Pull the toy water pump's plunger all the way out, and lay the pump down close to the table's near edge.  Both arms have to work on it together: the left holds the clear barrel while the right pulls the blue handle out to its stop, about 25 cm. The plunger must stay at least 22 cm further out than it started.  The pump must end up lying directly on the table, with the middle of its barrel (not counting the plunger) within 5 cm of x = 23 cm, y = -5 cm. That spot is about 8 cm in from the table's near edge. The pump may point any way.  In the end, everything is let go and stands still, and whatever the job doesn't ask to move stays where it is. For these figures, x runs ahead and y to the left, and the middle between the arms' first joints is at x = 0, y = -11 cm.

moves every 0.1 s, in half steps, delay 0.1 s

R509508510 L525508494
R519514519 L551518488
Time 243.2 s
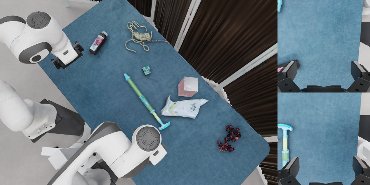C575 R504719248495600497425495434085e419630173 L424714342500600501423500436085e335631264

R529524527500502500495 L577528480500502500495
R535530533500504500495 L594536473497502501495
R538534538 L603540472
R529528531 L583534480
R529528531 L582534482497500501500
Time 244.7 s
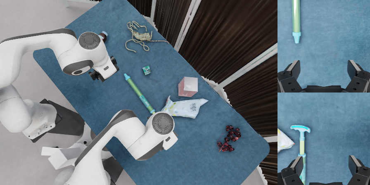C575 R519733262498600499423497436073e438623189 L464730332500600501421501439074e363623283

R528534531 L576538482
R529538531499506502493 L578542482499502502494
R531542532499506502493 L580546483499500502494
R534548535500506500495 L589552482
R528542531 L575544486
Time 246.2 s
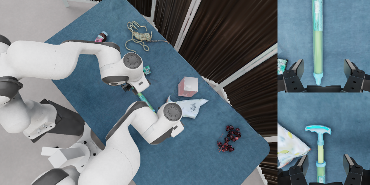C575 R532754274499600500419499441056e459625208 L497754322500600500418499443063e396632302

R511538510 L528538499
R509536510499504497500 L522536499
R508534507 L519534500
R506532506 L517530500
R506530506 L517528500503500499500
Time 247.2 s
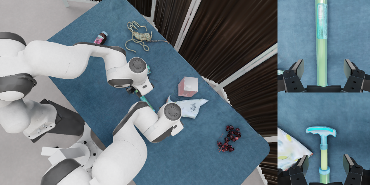C575 R533763276499600500419499442056e466628213 L501763321500600499418499443063e403636305

R504510506 L509510503
R505510504 L509508505
R503508503 L509508505
R502508501 L508508503
R502504501 L504508501
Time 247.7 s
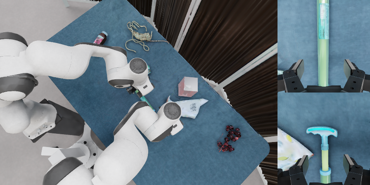C575 R534764276499600500418499442056e467628214 L502764322500600500418500443063e404637306

L502504501
hold
hold
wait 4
R497522501500502500492 L497522501
R497544503500500500492 L496544501
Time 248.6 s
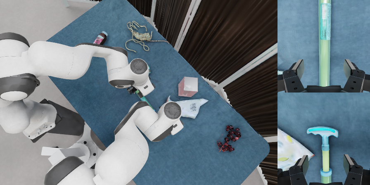C575 R534765277500600500418499443054e468629216 L503765322500600500418500443063e406638306

R497572503500500500489 L496572501
R497586501500500500494 L494584500
R496584499 L494584498
R496574499 L494572498
R498546499 L496544499
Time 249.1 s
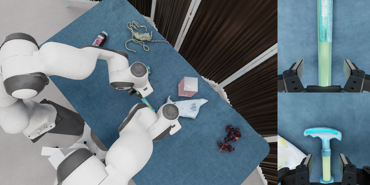C575 R534778277499600500418500443042e474632220 L502778322500600500418500443063e410642308

R500534500 L500532500
R502528501 L502524501
R504526501 L502524501
R504526501 L503524499
R504526501 L503526499
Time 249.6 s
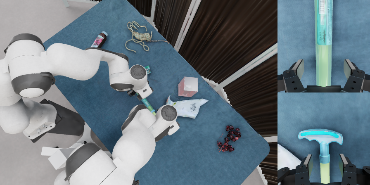C575 R533783277499600500418500443042e477635223 L502783322500600500418500443063e413645310

R504520501 L503520499
R504520501 L504518501
R504520501 L504518501
R504518501 L504518501
R504514501 L504514501
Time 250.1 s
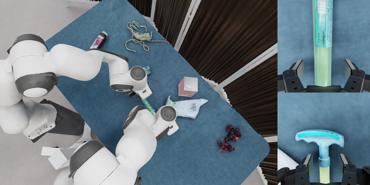C575 R533786277499600500418500443042e479637225 L501786322500600500418500443063e415647310

R506510502 L504510501
R506506502 L506506502
R506504502 L506502502
R504504499 L504502499
R504504499
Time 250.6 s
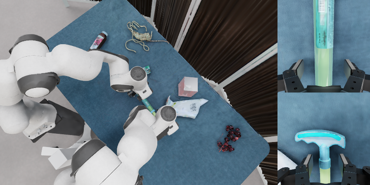C575 R533787277499600500418499443042e480637226 L502787322500600500418500443063e416647310

R503504499
hold
hold
hold
hold
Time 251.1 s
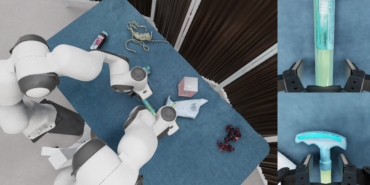C575 R534788277500600500418500443042e480638226 L502788322500600500418500443063e416648310

R500498500500500500460 L500498500500500500460
R500498500500500500460 L500498500500500500460
R500498500500500500461 L500498500500500500460
R500498500500500500470 L498500499500500500460
R500500500500500500480 L498500499500500500460
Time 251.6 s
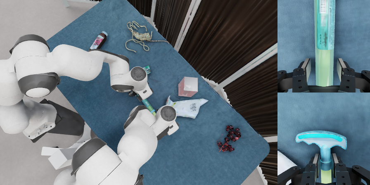C575 R534788277500600500418500443019e480638226 L502788322500600500418500443038e416648310

R498500499500500500482 L498500499500500500466
R498500499500500500482 L498500499500500500474
R498500499500500500482 L498500499500500500474
L498500499500500500474
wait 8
R497476497 L496476499
R495454496 L494454498
R492426468499498502490 L474426489
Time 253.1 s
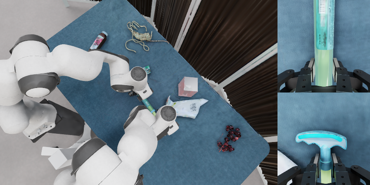C575 R534787277500600500418500443018e479637225 L502787322500600500418500443026e415647310

R485404438 L451404477499498502490
R488412407497496503490 L433412466497496503490
R493430385499494504490 L421430466497494503490
R499452379499494504490 L417450469499494504490
R502468382499492504485 L419468472496494505490
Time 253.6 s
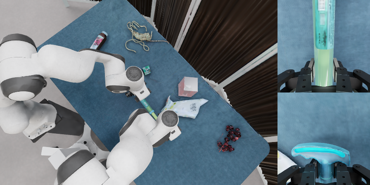C575 R535776266501600499419501442008e472631217 L496776318501600502419502441026e407639306

R504476389501490504493 L426478470497492503490
R506480396501490503500 L434482475497492501490
R515482395501490503500 L438484478497492501490
R521482397503490503500 L441484482498492499490
R524484400504490501500 L443484480498492499490
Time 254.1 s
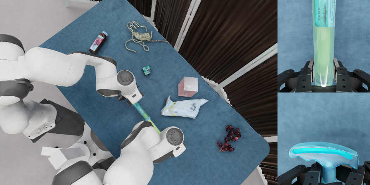C575 R538774250500600498420499439000e470628210 L487775314499600501421500439026e401634302

R528486402504492501500 L445484481498492499490
R529488402504492501500 L446482479498492499490
R530488407504490501500 L450482481499492497490
R519490433504492501500 L462482487499494497490
R518490443504492501500 L468482489499494497490
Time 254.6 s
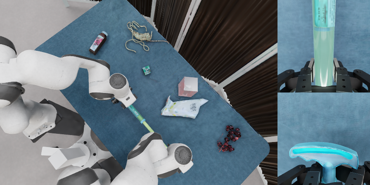C575 R544774233500600498422499437000e470627206 L479775310499600501423500436026e397632300

R516490453504492501500 L472482490497494497490
R518490455504494501500 L475484492497494497490
R519490458504494501500 L477484492
R517490462504494501500 L480484495
R516490467504494501500 L484484497
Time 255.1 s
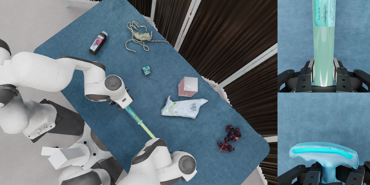C575 R548773224500600498424499435000e471627204 L474774308499600501424500435026e394630298

R514492471504496501500 L487486495
R515492474 L487486495
R515492474503496503500 L487486495
R517494474503494503500 L487486495499496497490
R514494477503494503500 L489486496
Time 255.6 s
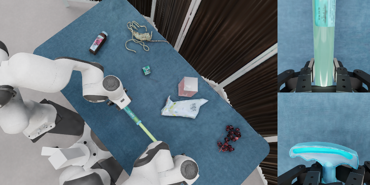C575 R549773221501600498424500435000e471627203 L473774307499600501424500435026e392629297

R510496482503496503500 L491486497
R506496487 L492486497
R505498491 L494488498
R505498491 L496488501
R505498491 L497492501
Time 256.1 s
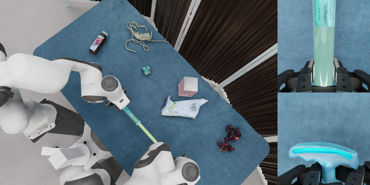C575 R550773220501600499425500434000e471627202 L472773307500600500425500434026e391629296

R503498491 L499494504
R502500494 L498498506
L500502506
L501502504
hold
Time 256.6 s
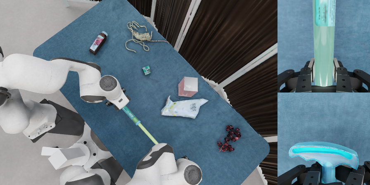C575 R551772219500600500425500433000e471627202 L471772307500600500425501434026e390628296

hold
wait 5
R504498493
R511498487
R518498479
R524496474
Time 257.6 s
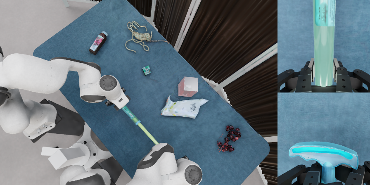C575 R551772218499600500425499433000e472628202 L471772307500600500425500433026e390628296

R520498477
R520498479
R517498481
R517498481
R517496482
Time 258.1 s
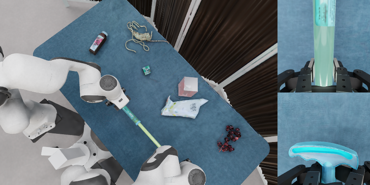C575 R554772215499600500426499433000e473628202 L471772307500600500425500433026e390628296

R517496482
R517496481
R515496482
R512498485
R508498488
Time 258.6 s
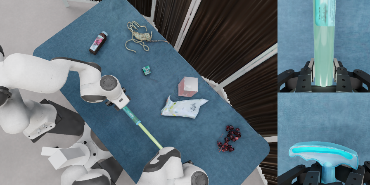C575 R556772213499600500426499433000e474629201 L472772307500600500425500433026e390628296

R505498491
R504496493
R504496493
R504496495
R503498497
hold
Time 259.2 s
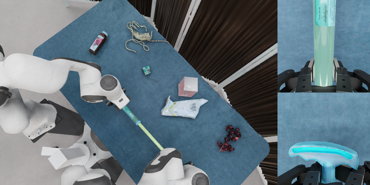C575 R557772212499600500425499433000e475629201 L472772307500600500425500434026e390628296

hold
hold
R484500503500496500500 L474500495499496502490
R467500503 L450500487499494502490
R446502503500492500500 L422500480500492500490
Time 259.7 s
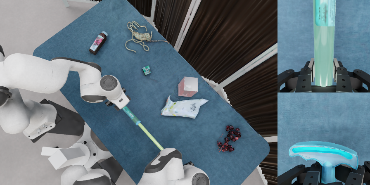C575 R557772212499600500426499433000e474628201 L471773306500600499426499433026e389628295

R430502501500492500500 L401496474502490501490
R422496500501490496500 L393492472503490497490
R420492500500490494500 L392490471504490495490
R417492501501490492500 L392490471504490493490
R417494501501490492500 L392492471504492493490
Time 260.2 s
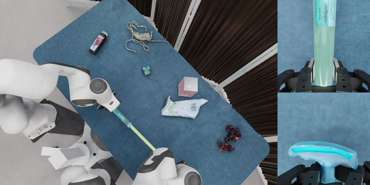C575 R547774212496600500429497429000e471627201 L456774302497600498430496429026e383626292

R421510502500490494500 L398506476504492493490
R429522503500490494500 L412518480505494491490
R440528503500492494500 L427526485505496491490
R453526503500494494500 L446524490504498493490
R470528502500494494500 L466526495504498493490
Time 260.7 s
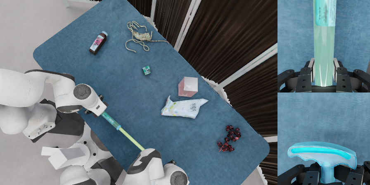C575 R534779212497600499433497426000e468626200 L439778297497600498434497425026e376624287

R484530503500496494500 L480526495504498495490
R492532504500496494500 L489528496504500495490
R494532504 L494530500
R494528504 L496526501
R494526506 L496526501
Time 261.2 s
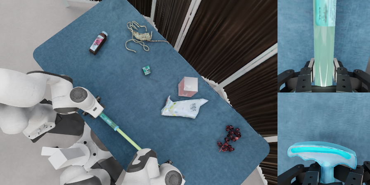C575 R533782212498600499434498425000e470627201 L437782297498600500434499425026e378624288

R496524505 L496524499
R498522506 L496522499
R498518506 L497520497
R500516506 L497518497
R500512506 L499514497
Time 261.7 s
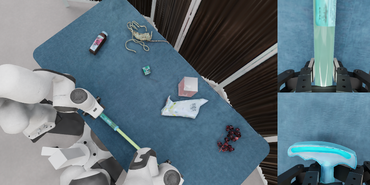C575 R532786212498600499434498425000e474629203 L436785297498600501434500425026e383626291

R502508507 L501510498
R502504505 L501506498
R502502505 L503504499
R502502505 L503504499
R502502505 L503504499
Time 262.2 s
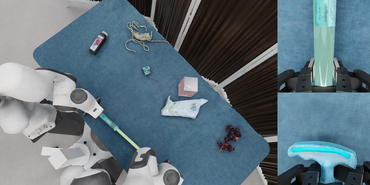C575 R532787212498600499434498425000e475629204 L436786297498600501434500425026e384626293

R501502504
R497504501
R496504501
R496502501
R496500501
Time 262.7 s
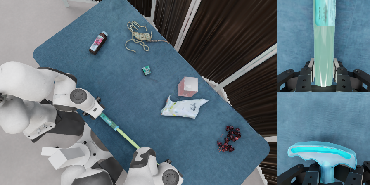C575 R533787213500600499434499425000e476629204 L436787297499600500434500425026e385626294

R496500501
hold
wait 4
R499498502500500500540
R499498502500500500540
R500498500500500500540
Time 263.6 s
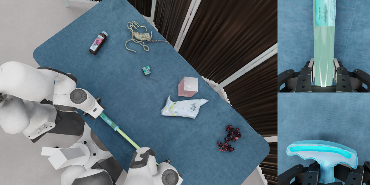C575 R532788213500600499434499425008e476629204 L436787297500600500434500425026e385626294

R502496501500500500535
R502496501500500500526
R502496501500500500517
R502496501500500500509
hold
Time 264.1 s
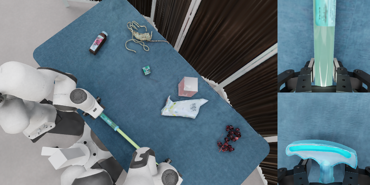C575 R532788212499600499434499425047e476629204 L436787297500600500434500425026e385626294

hold
hold
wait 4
R495500502 L500500500501498503490
R492502504 L500504500503498503490
R492502504 L498506499504498506490
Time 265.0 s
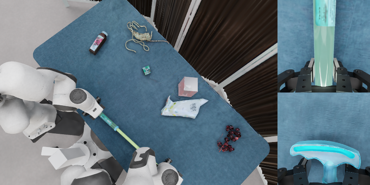C575 R532787213500600499435500424048e476629204 L436786297500600501433500425026e385626293

R490502503 L500508500506498508490
R491502501 L502508501507498511490
R491502501 L506508502507496511490
R492500499 L508508503504496508490
R494500500 L507508504502496505490
